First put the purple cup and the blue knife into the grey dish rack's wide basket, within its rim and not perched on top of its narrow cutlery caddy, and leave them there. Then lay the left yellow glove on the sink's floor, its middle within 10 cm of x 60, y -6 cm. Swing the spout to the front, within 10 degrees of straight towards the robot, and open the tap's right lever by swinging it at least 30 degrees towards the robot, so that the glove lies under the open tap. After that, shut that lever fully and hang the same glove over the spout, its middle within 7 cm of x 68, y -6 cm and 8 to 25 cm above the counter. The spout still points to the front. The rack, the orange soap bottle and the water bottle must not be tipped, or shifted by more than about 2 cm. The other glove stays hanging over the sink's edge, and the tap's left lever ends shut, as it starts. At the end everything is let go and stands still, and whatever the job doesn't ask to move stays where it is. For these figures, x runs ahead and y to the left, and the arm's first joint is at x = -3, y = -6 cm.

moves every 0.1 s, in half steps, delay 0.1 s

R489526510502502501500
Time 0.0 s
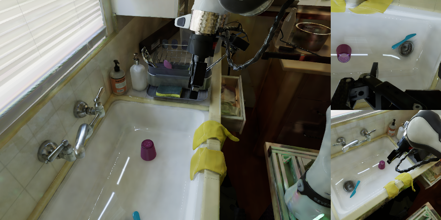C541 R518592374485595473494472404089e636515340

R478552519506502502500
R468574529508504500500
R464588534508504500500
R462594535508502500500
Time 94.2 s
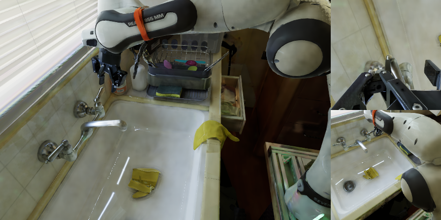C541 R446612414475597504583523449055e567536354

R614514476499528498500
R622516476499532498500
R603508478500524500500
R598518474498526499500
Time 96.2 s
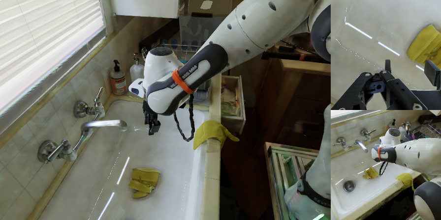C541 R482655400484599505532510406055e578527348

R518556470497524503500
R514558469498526501500
R509560467498528501500
R506570460495532503500
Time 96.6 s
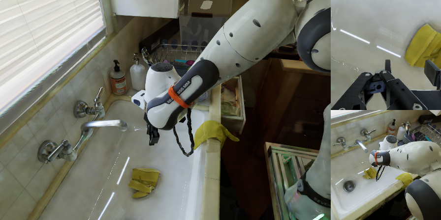C541 R483666396485599504520507402055e572531347

R506552469497524503500
R504556468498524501500
R500558467498528501500
R495560464498530501500
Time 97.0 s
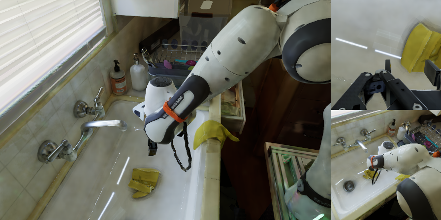C541 R484677391486599503508504400055e567535346

R494546469499524502500
R490540475499522502500
R487532480499520502500
R488526482499518504500
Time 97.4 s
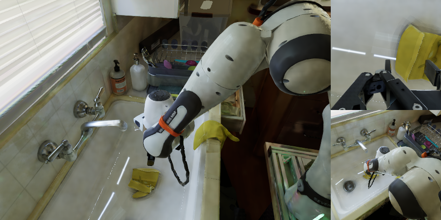C541 R483686385487599502497502400055e562540345

R489522487499516504500
R490518489501514502500
R492512492501512502500
R493508494501512502500
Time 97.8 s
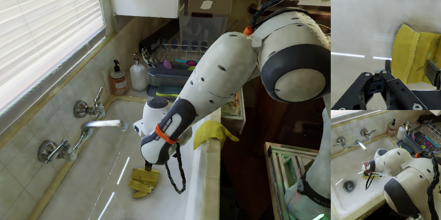C541 R482691383488599502491501400055e558543344

R494506492501510502500
R494504492501510502500
R494504492501510502500
R495500495501508502500
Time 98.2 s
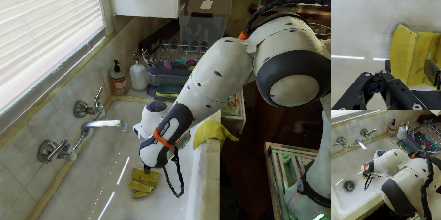C541 R481694381488599501487500401055e557545344

R496494499503506503500
R498490501503504503500
R499488502503504503500
R499486502503504503500
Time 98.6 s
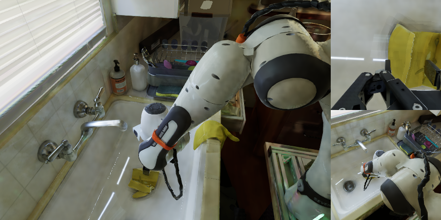C541 R481695381488599501486500401055e556546344

R501486502503504503500
R502488501
R506490500
R508492500
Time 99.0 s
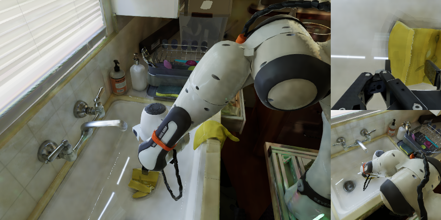C541 R480694381487599503485501401055e556546343

R510492501
R511494499
R509494498
R505494497
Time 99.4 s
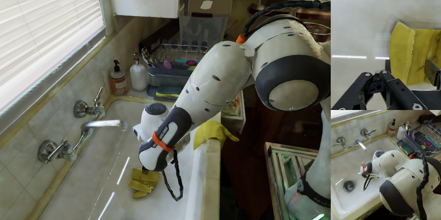C541 R480694381487599503484501401055e556546343

R502494499
hold
hold
hold
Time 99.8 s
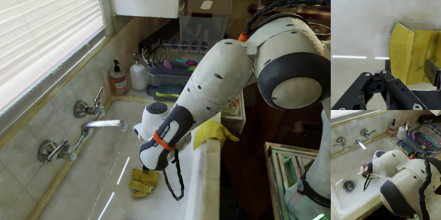C541 R481693381487599503484501401055e557545343

hold
hold
R492526500500498500515
R486546498500496500515
R482556499500494500513
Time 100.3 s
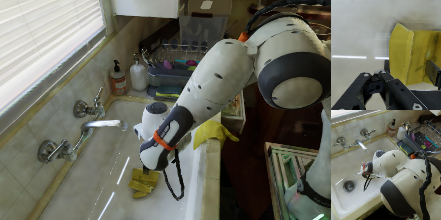C541 R481693381487599503484501401062e556545343

R477564502500494500500
R471564507
R470558511
R470550513499496504500
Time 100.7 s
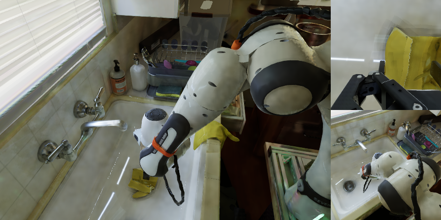C541 R481700379488599503486502401070e554549343

R472544511499496504500
R475536510
R475534510
R477534508
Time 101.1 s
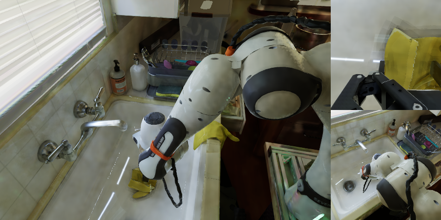C541 R480703380488599503486502401070e552552344

R477536508
R480534507
R480530507
R480526505
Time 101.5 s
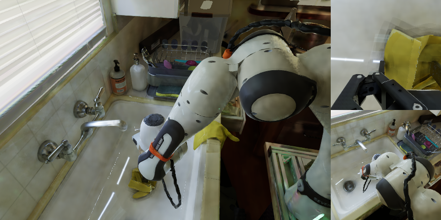C541 R479705380488599503487502401070e551554344

R482522506
R482520506
R482520506
R484520506
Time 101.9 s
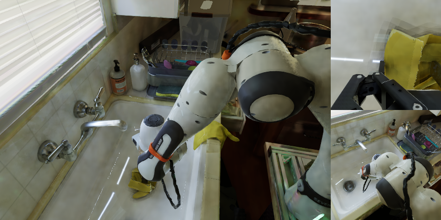C541 R479706380488599503487501401070e550555345

R486516507
R488512505
R488512505
R488512505
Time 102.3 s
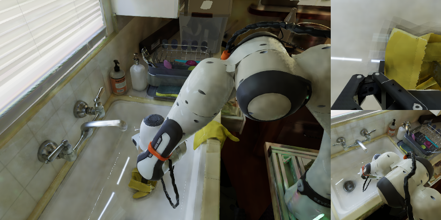C541 R478707380487599502488500401071e550555346

R488510505502500501460
R488510505502500501460
R490506508502500501460
R491508518504502501460
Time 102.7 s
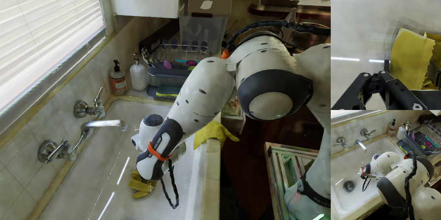C541 R478706378487599500489499401053e550555346

R495504526506502502460e494510498
R496506532508504502461
R498504532508504502461
R498502532508504502461
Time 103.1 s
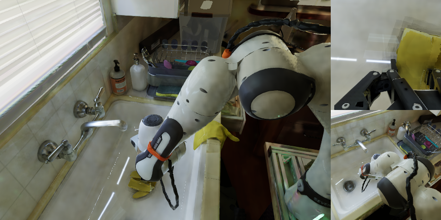C541 R477706376487599499489498401039e551554346

R498500532508502502490
R498500532508502502490
R498500532508502502490
R498500532508502502490
R498500532508502502490
R498500532508502502490
R498500532508502502490
R498500532508502502490
R498500532508502502490
R498500532508502502490
R498500532508502502490
R498500532508502502490
R498498532508502502490
R498496532508502502490
R498494532508502502490
R498492532508502502490
R498490532508502502490
R498488531506502500490
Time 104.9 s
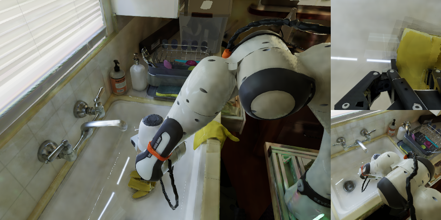C541 R477705377487599500489498401039e551554346

R502488525
R503486519
R507486514
R506484508
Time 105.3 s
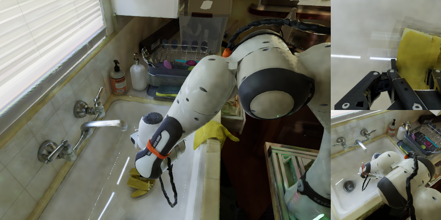C541 R476704379486599501488500401039e551554346

R507486504
R508486502
R508488502
R508488502
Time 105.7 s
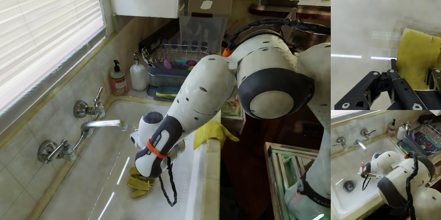C541 R476704380486599502488500401039e551554346

R508488500
R509490496
R510492494
R510494494
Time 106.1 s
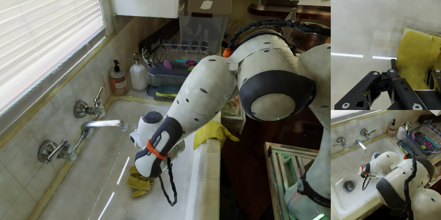C541 R476703381486599503488501401039e551554345

R509496496
R509498496
R507498498
R504500499
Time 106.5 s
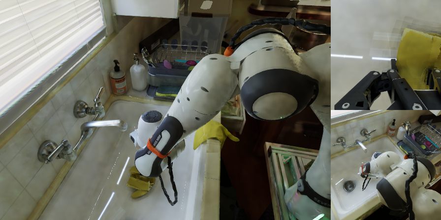C541 R477703380487599503488501401039e551553344

hold
hold
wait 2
R508454508
R518408517
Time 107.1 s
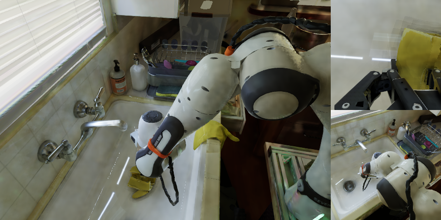C541 R477702380487599503488501401039e552552344

R524364525
R528338526
R527328524498502501490
R525330521
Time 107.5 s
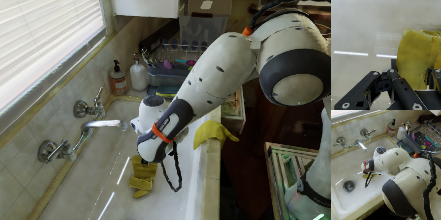C541 R479685386487599503488502401039e560542343

R522334520498504501490
R515338521
R509340521499504502490
R503342521
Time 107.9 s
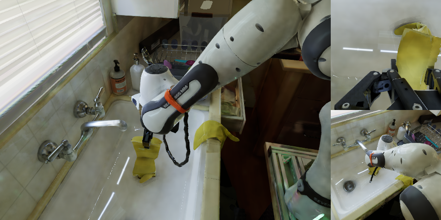C541 R482661390488599503486501401039e574529342

R493342519499504504490
R481340518
R463336513499504504490
R447336511
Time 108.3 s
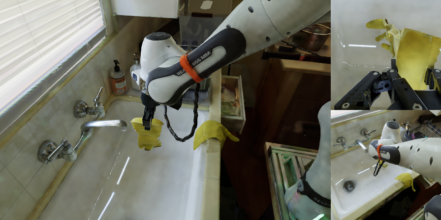C541 R483638394487599502484500401039e586522343

R433338503501504502490
R421342500
R411350493504504501490
R400356488
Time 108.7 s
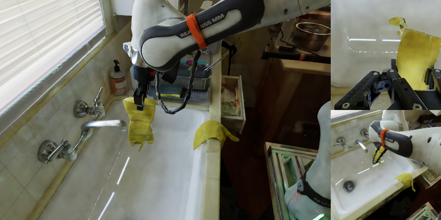C541 R477614394486599501481499402039e592520344

R391360484504504499490
R380368483
R400412488
R418458491
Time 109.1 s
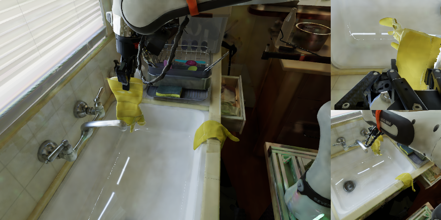C541 R468592392487599502479499402039e589521343

R438494494
R450506493
R458506493
R462500494
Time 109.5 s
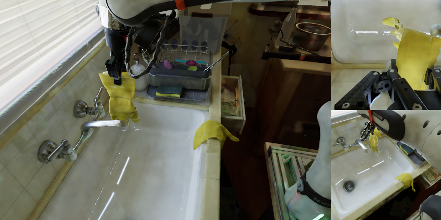C541 R464589391488599504478502402039e583523342

R466498495
R474494497
R484494498
R492494498
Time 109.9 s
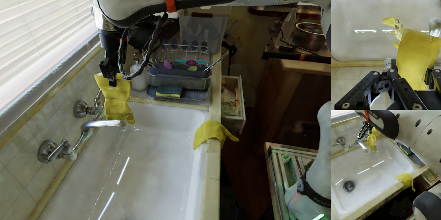C541 R460590391487599504478501402039e580525342

R500496500
R502498499
R504500499
R505500497
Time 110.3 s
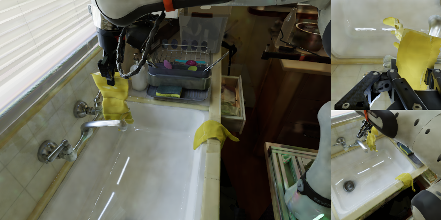C541 R459589391487599504479501402039e579525342

R505500497
R505500497
R505500497
R505500497
R505500497
R504500499
R504500499
R504500499
R504500499
R504500499
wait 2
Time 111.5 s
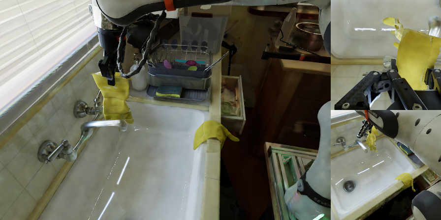C541 R459589391487599503479500402039e580525343

hold
hold
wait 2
R486510476504500501490
R474518450506500500490
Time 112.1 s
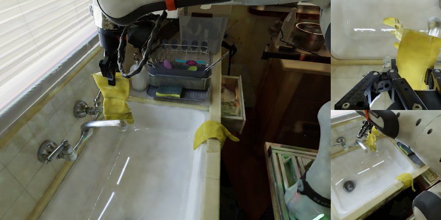C541 R460589390487599503480500402039e580525342

R463526428511502499490
R464524439513504499490
R464528441517504498490
R461532444521504499490
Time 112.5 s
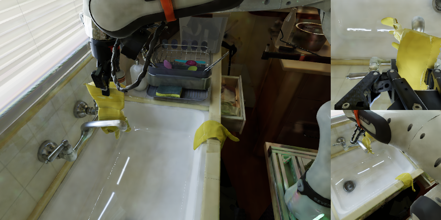C541 R456592379488599504481501402039e579525340

R458536439525506498490
R460542433534506497490
R461544430545506495490
R466536448540504496490
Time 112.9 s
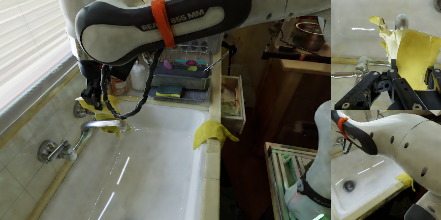C541 R453596368490599514481512402039e578526335

R469544453542504497490
R469552459544504497490
R473544476538504498490
R474556481535504499490
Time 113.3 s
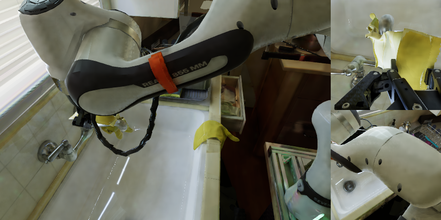C541 R451603358494595532482531406039e574528329

R476560489533504498490
R476560496533504500490
R477544500526502503490
R480538507524502502490
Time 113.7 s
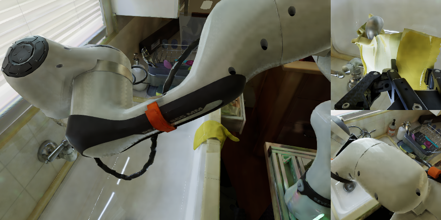C541 R450612355498590544483543411039e571532324

R482532512522502504490
R484528514522502504490
R484526512520500503490
R483524510517500505490
